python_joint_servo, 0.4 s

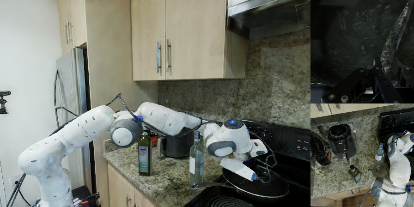R joints -39 59 7 -57 17 142 -43, 757 -480 110, 51 -5 -86, 10 99 1, 23. Camera -33 -740 562, 61 78 -13, 79 -62 -1
arm.servo_j([-0.679, 1.026, 0.119, -0.988, 0.290, 2.479, -0.747])
arm.gripper.move(0.023)

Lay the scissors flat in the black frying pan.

arm.servo_j([-0.677, 1.058, 0.121, -0.975, 0.284, 2.496, -0.750])
arm.gripper.move(0.000)
